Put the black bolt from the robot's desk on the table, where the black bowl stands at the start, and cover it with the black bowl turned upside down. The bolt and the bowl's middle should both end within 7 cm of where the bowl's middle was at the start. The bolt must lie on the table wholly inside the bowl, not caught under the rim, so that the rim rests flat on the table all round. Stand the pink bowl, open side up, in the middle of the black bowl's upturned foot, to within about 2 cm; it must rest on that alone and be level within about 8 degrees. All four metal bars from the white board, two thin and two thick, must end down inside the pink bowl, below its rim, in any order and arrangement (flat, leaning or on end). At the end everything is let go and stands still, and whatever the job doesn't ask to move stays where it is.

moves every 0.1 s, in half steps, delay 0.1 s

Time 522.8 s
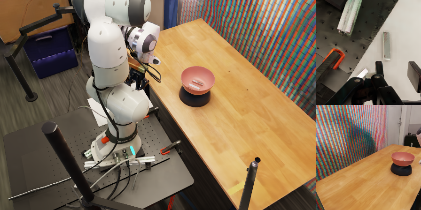C552 R469751466469583455415497553033e470603423

R493508503497504495500
R495508505497504495500
R495508505497504495500
R495508503
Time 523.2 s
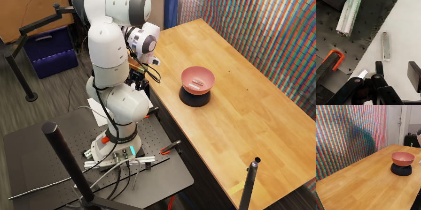C552 R469752466469583455416498554033e471603423

R497506504
hold
R504500503
R506498503
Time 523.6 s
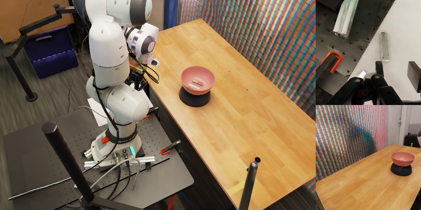C552 R468753466469583454417499555033e471603424

R506498503
R506498503
R504498501
R504498499
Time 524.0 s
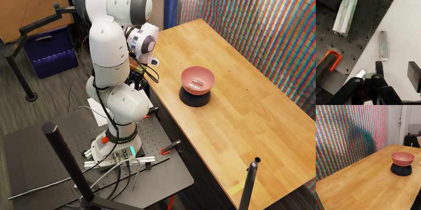C552 R468753467469584455417499555033e471603424

R503498496
R503498496
R503498496
hold
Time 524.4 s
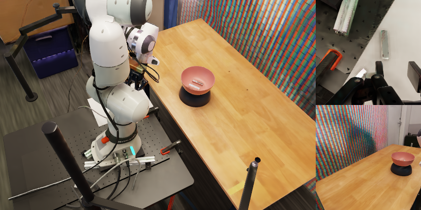C552 R468753467470584454416499555033e471604424

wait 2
R492508488
R485516479
R476542465
R467564456
R468564462
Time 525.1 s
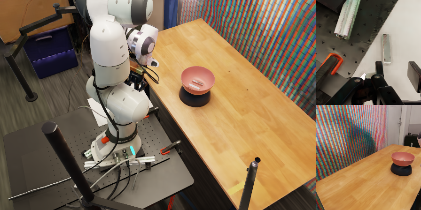C552 R467756463469583453416500554033e472604426

R468564464
R471560469
R474556473
R476552474
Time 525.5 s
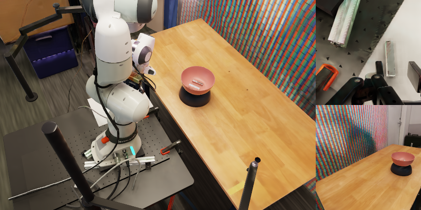C552 R463764458469582452416500554033e475606431

R479546478
R481540480
R485534483
R488528486
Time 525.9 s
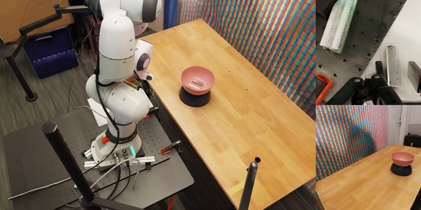C552 R461770456469582453416499554033e478608436

R492522488
R495518493
R497514493
R499514496
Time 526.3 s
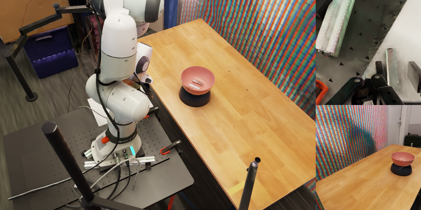C552 R460772455468582453416499555033e480610438

R499510496
R501508496
R501506496505500495467
R503506496505500495467
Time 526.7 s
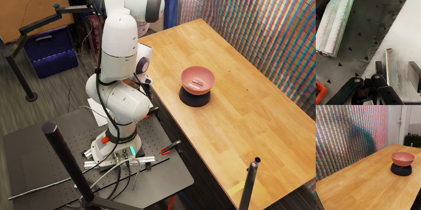C552 R460773455468582453416499555030e480610439

R501506496503500496470
R501504494503500496480
R501502494502500498488
R503502494502500498488
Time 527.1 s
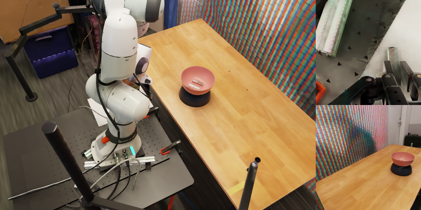C552 R460773455469583454416499555012e480610439

R503502494502500498488
R503502494
R503502494
R503502494
R503502494
R505488497
R506474501
R510458504
R511444508
R512418512
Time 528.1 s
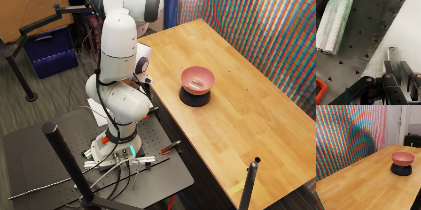C552 R461771456470583454416500555012e478608436

R511398516
R507414516
R504436513
R497462506
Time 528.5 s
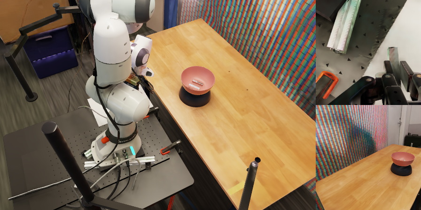C552 R463761458472584454416502554012e472605428

R492478501501502506490
R490486496501502508490
R490488496501502508490
R494488499501502506490
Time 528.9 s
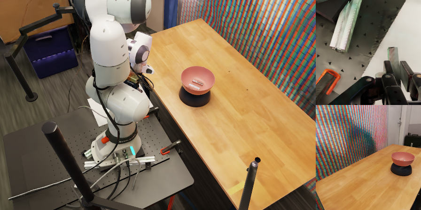C552 R462760458471584454416501555012e470604425

R498490500
R500494500
hold
hold
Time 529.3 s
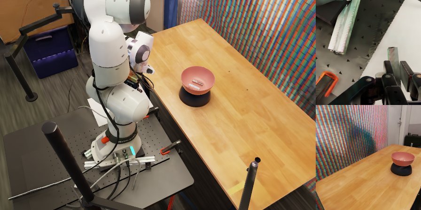C552 R462758458469583454417499555012e470603424

hold
hold
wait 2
R523486506500510500490
R547470512500520500490
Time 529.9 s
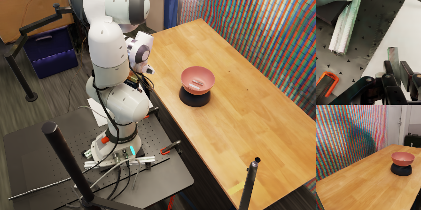C552 R462758458469583454417499555012e469603422

R578450520500536500490
R599436527500546500490
R602434532500548500490
R598438531500548500490
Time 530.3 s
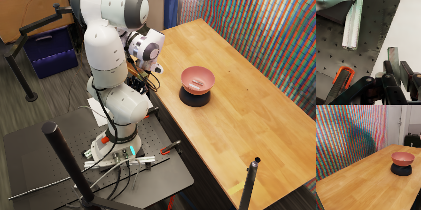C552 R474751460461583461429499570012e469602418

R575452525500538500490
R571456525498540500490
R573458525496542499490
R563464523496538499490
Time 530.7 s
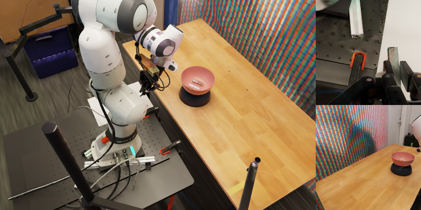C552 R486744462454584471444498583012e469601414

R571462525496540499490
R575460525496544499490
R563468523496538499490
R571466523496540499490
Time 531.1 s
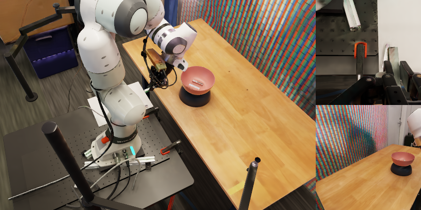C552 R496739465449584480460498592012e471601413

R577466524494544501490
R565472522494538501490
R573470523496540501490
R581472524496542501490
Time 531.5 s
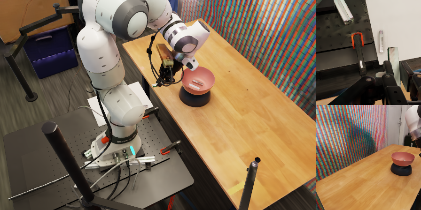C552 R505734468447584489477498597012e472601411

R570480520493536503490
R577480522493540503490
R585484525493544505490
R573490523493538505490
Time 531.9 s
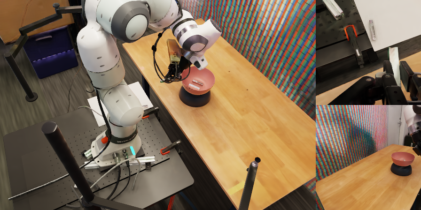C552 R515729470447585500495497600012e474601411

R583492523493540505490
R589494524493542505490
R581498522493538505490
R590504522495540505490
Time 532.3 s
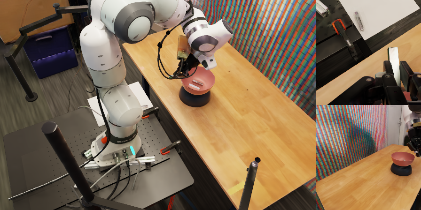C552 R525726473447585510513497599012e477602412

R596510523495542505490
R590514522493538505490
R596530523493540505490
R601546526493542505490
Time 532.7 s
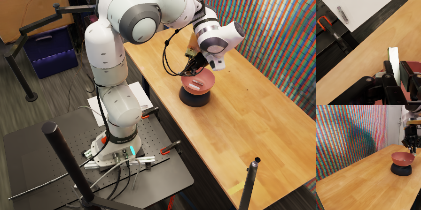C552 R536724476449584519530497595012e483603413

R592552522493538503490
R580568518493532503490
R569576514493528503490
R559576512493524503490
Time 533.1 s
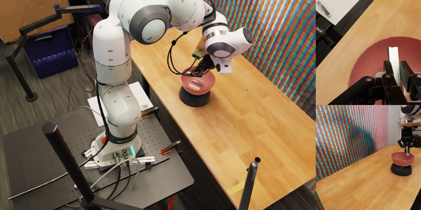C552 R545729478452583527544497590012e489605416

R545564508491518503490
R538558505491512503490
R532554504494510501490
R528552503494508501490
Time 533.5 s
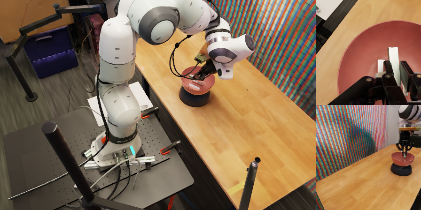C552 R548735479452583529548498588012e494607418

R526550502494508501490
R524550502494506501490
R524548502494504499490
R522548502496504499490
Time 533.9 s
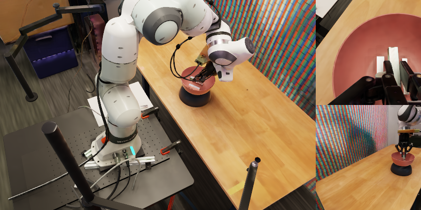C552 R549739479452583529550499587012e497608419

R520548501
R520542501
R518536501
R518532501
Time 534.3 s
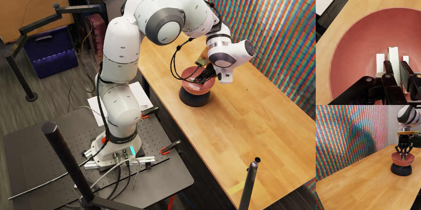C552 R550741479452583529550499587012e498609420

R518528501
R518528501
R518528501
R514526500
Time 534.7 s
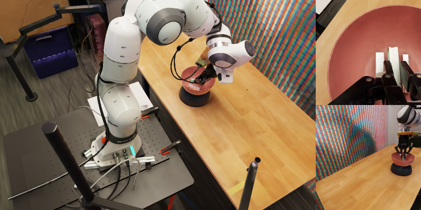C552 R551742479453583529550499586012e499610421

R510520500
R506510499
R504502499
R502496498
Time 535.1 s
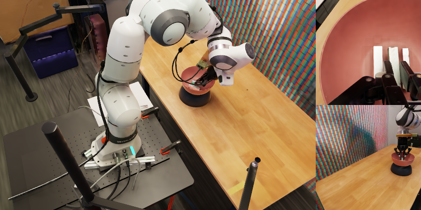C552 R552746480453583528551500586012e502611422

R498494500
R496494499
R494496497
R496496497
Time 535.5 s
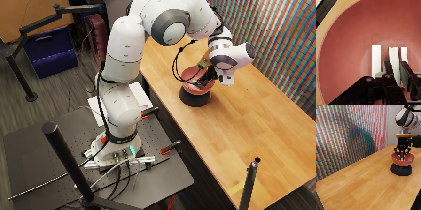C552 R552745480453583528551499586012e502611422

R497496495
R497496495
R496496497
R496496497
R494496497
R494498497
R494498497
R494500497
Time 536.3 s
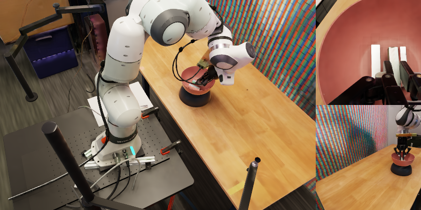C552 R553745480453584529551499586012e501611422

R494500497
R496500497
hold
hold
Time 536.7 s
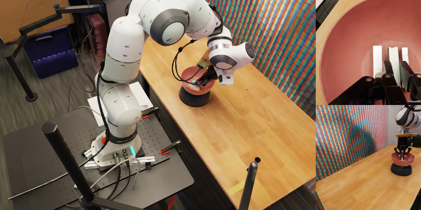C552 R552745479453584528551500586012e501611422

hold
hold
R500500500498500500514
R500500500498500500509
R500500500498500500509
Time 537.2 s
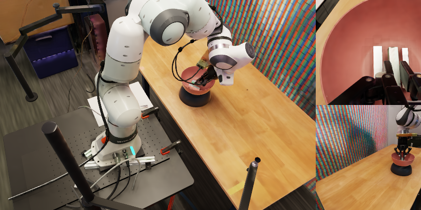C552 R552745480453583528551500586020e501611422

hold
hold
hold
hold
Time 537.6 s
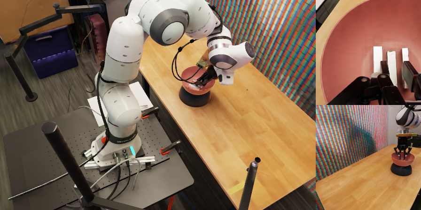C552 R552745479453584528551500586021e501611422

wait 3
R494468499
R488438498
R453410492499488496500
R422396484498476489500
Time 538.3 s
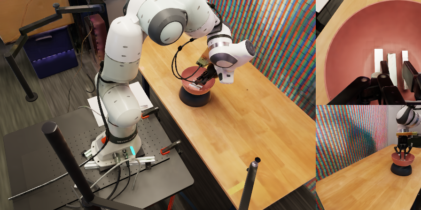C552 R551739479452584527550501587021e496609420

R398418478496470487505
R388444476495468485505
R387468474495468485500
R419486478498476489500
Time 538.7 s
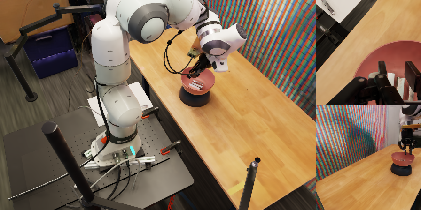C552 R536729477454587516535501594026e483603414

R425500477498476487500
R427508477498474486500
R423514476499470484500
R416522479499466484504
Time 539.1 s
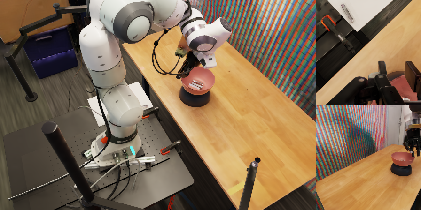C552 R524729474456589507523504597026e473601410

R414526479501462482500
R418528480501462482500
R421534478501462482500
R423538478501462482500
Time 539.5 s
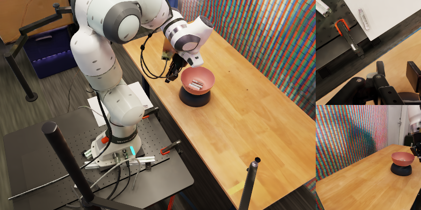C552 R510733471461592497506506600030e466601407

R425542479501462482500
R432548480501466484500
R444548482502468486500
R458544485504474489500
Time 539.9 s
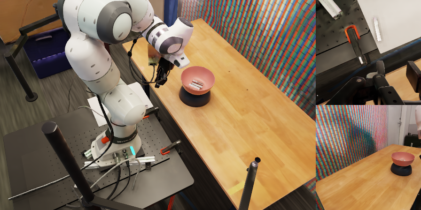C552 R498739468468594489491508599030e460601405

R470538489504476490500
R481530495503482492500
R488524498505484495500
R493522503505486495500
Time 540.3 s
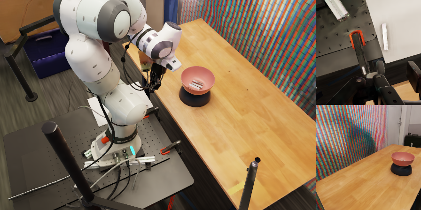C552 R493744466473595486483510598030e459601405

R495522503505488497500
R495522503505488497500
R495524505503488496500
R495524505502488498500
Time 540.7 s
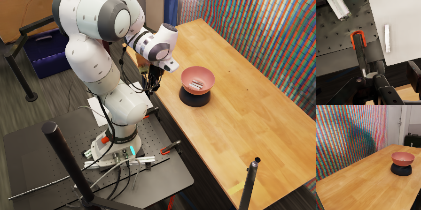C552 R492747465475596485480510597030e459601405

R497522506502490498500
R499518508504492499500
R501514508504494501500
R503510509504494501500
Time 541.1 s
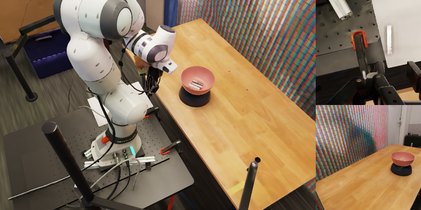C552 R491749464476596484478510597030e459601406

R502508511504494501500
R502506511504494501500
R502506511504494501500
R503506509
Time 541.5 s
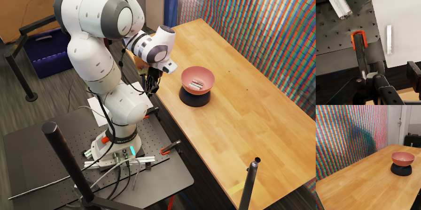C552 R492749465477596485476510597030e460601407

R501504506
R501502506
R499500506
R499498506
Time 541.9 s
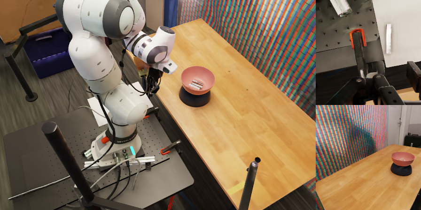C552 R492750465477596485475509596030e461601407

R499496506
R499496504
hold
hold
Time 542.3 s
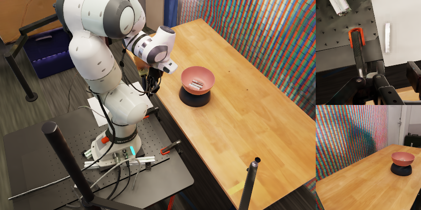C552 R492750466477596485475509596030e461601408

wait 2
R483518495
R467536492
R455558488500502500505
R448576483500502500505
R457578480
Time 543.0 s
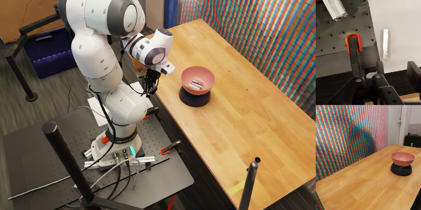C552 R487755465476596485474508596035e464601411

R467572480
R478564484
R484556487
R488548490
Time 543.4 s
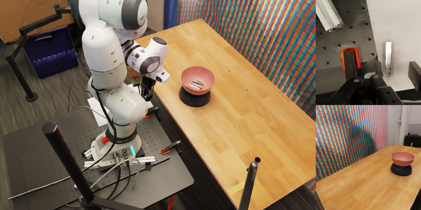C552 R483764463476596485474509596035e470602419

R490542490
R492534490
R491530492
R493526493
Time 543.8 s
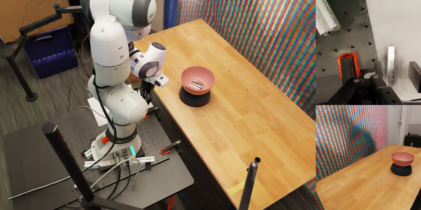C552 R482769462476596485475509596035e475604425

R493522495
R495518495
R496514497
R498512498
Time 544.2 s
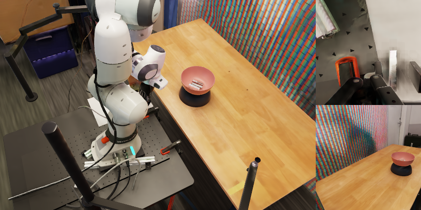C552 R481772462475596484475509596035e478605428

R500510498
R500508500
R502506500
R502504500502502498465
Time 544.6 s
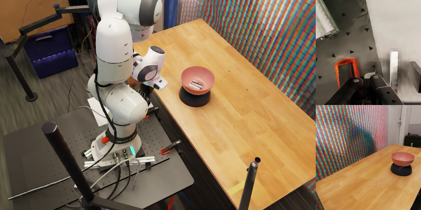C552 R481773462475596484475509596035e479606429

R502502500502502498465
R502502500502500498468
R500502500500500498478
R500502498500500498488
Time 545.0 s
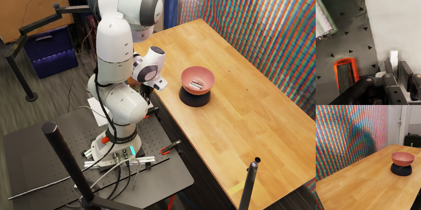C552 R481773462476596485476509597009e479606429

R500502498500500498491
R501502496500500498491
R501502496500500498491
R501502496
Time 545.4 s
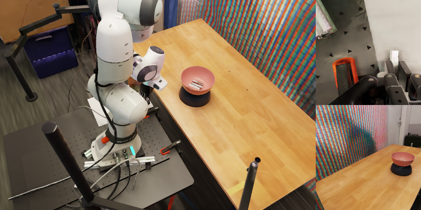C552 R481773462476596485475508596009e478606429

R501502496
R501502496
R501502496
R501490496
R503480496
R505468497
R505458497
R505442497
R507432495
